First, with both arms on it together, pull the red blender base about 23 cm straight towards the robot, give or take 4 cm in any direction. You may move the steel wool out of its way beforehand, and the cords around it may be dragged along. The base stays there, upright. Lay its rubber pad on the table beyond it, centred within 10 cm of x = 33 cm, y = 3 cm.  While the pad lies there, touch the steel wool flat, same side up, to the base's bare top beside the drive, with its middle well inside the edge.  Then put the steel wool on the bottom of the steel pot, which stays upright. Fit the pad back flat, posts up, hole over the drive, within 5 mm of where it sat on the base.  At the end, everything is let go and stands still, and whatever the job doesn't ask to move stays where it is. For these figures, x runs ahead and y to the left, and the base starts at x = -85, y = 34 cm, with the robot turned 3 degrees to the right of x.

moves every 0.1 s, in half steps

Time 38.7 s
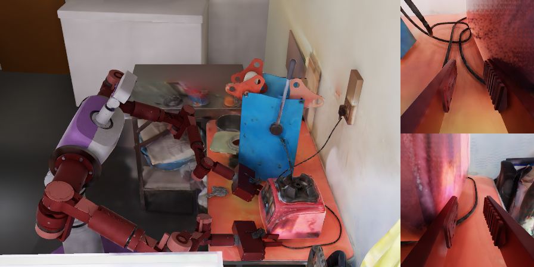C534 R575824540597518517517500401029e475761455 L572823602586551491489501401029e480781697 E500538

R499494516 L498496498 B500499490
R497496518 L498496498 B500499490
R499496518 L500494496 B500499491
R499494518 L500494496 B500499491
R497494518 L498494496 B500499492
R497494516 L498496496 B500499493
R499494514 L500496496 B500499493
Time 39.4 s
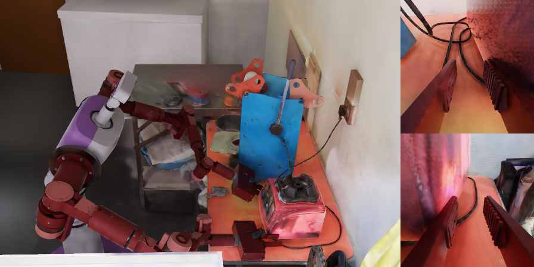C534 R575824540597518517517500401029e475761455 L572823602586551491489501401029e480781697 E500538

R499494514 L500494494
R497496512 L499494490
R497496512 L499494490
R499494512 L499494490
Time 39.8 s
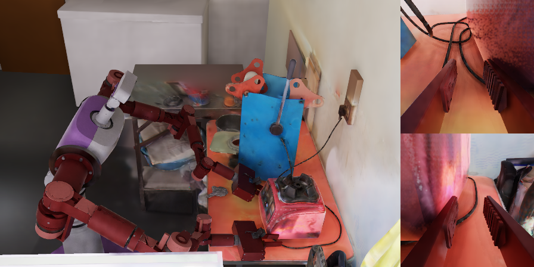C534 R575824540597518517517500401029e475761455 L572823602586551491489501401029e480781697 E500538

R499494512 L497496490 B500499493
R497494514 L498496492 B500499491
R497494514 L500494496 B500499490
R499496516 L500494496 B500499490
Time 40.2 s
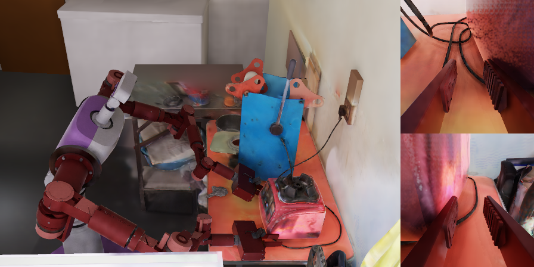C534 R575824540597518517517500401029e475761455 L572823603586551491489500401029e480781697 E500538

R499496518 L498496496 B500499489
R499494520 L498494498 B500499489
R499494518 L498494498 B500499489
R499494518 L498496498 B500499489
R497494520 L500496498 B500499489
R497494520 L500494498 B500499489
R499494520 L498494498 B500499488
R499494520 L498496500 B500499488
R497492518 L496492500 B500499488
R495490518 L494490498 B500499488
R491490521 L492490498 B500499487
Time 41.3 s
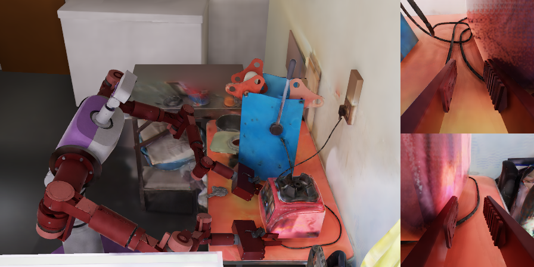C534 R575824541597519517518500402029e475761455 L572823604586551491490501401029e480781697 E500538

R491488519 L492490498 B500499487
R489490519 L488492499 B500499486
R487492519 L486494499 B500499485
R485490517 L484494497 B500499484
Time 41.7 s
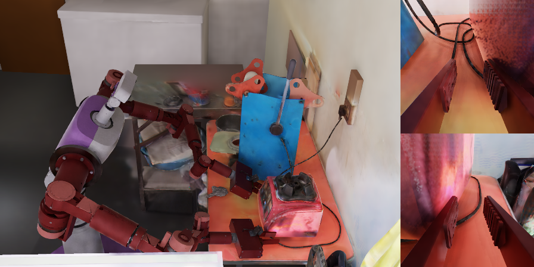C534 R572824544596519518519499402029e476760456 L569822606586551493491501400029e478781699 E500538

R483490517 L482494497 B500499483
R481490517 L480494495 B500499482
R481492515 L480494495 B500499481
R483490515 L480494495 B500499481
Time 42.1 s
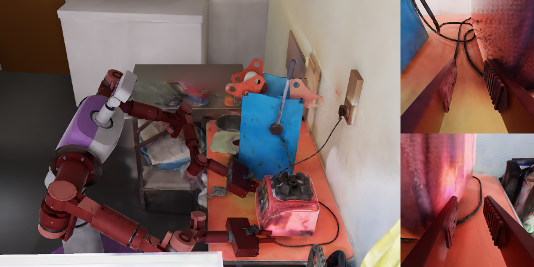C534 R569823545596519519519499402029e477760455 L566821607586550493492501400029e477782700 E500538

R481490515 L480494493 B500499480
R481492515 L480494491 B500499479
R482490513 L480494493 B500499478
R480490513 L480496493 B500499477
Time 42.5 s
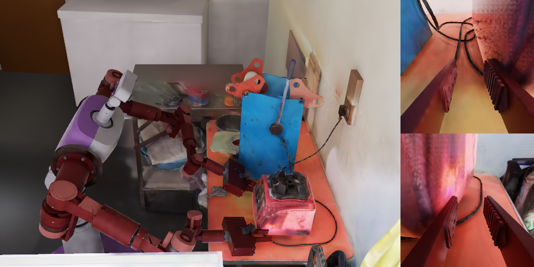C534 R566823546596519519520499402029e477760455 L562820608586550494493500400029e476783702 E500538

R480492515 L480494493 B500499476
R480492515 L480494493 B500499474
R500500500500500500500 L500500500 B500500500
R500500500500500500500 L500500500 B500500500
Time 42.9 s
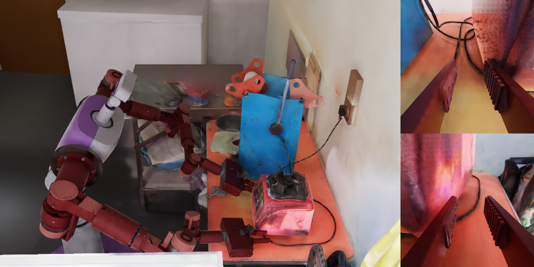C534 R564823544596519518519499402030e477760454 L560820607586550493492500400029e475783702 E500539

R501486532502494498500 L494496494 B500500506
R506492512 L506496490 B500500511
R504496500 L510496490 B500500513
R500496500 L504496490 B500500510
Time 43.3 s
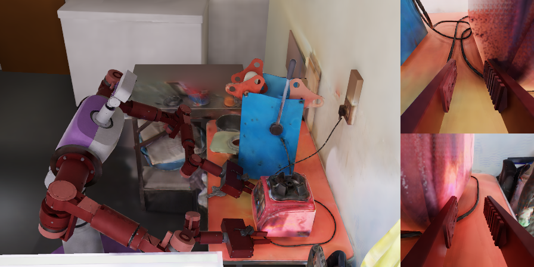C534 R565824543597519518518499402030e477759455 L560821605586550491490500400029e476783701 E500539

R498494504 L500498494 B500500506
R500494508 L500496498 B500500505
R500496506 L500496496 B500500507
R498496506 L500496496 B500500508
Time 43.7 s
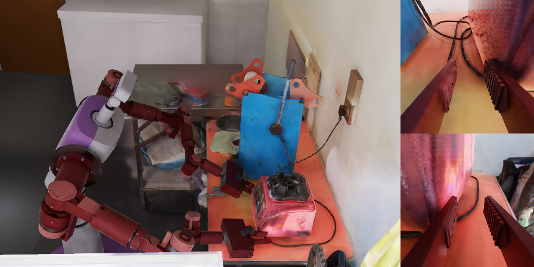C534 R565824543597519518518499402030e477759455 L560821605586550492490500400029e476783701 E500539

R498494506 L500496496
R500494508
R500496508
R500496510
R500494510
R500494510
R500496510
R500496512
R500494500 L498498514
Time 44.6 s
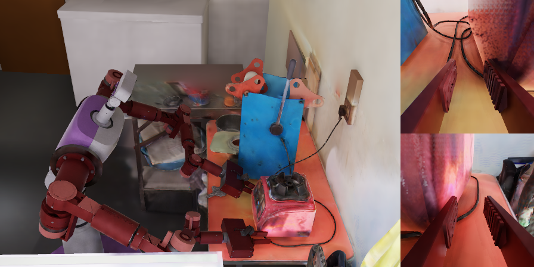C534 R565824543597519518518499402030e477759454 L560821605586550491490500401029e475783702 E500539

R500494488 L499498526
R502494486 L511498530
R503496484 L523498527
R502498492 L517496518
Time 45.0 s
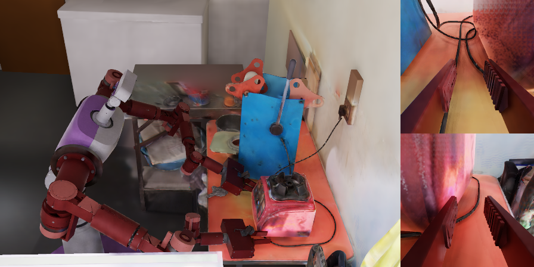C534 R565823543596518520521499402030e477758453 L562821610586550491489500401030e474783705 E500539

L504496508
R500496502 L500498504
R502496500 L502498504
L502496504
L500496502
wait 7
R510502500 L512506494
R520506497502502500500 L524512485500504500500
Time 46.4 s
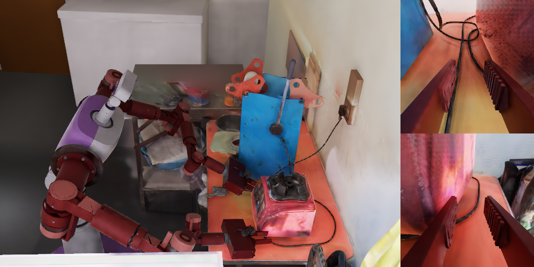C534 R566823543596518521521500402030e477758453 L564822610586550490489500401030e474782705 E500539

R522506497 L527512479
R522506501500502498500 L527512479500504500500
R516502506 L518506482
R506500512 L508498488
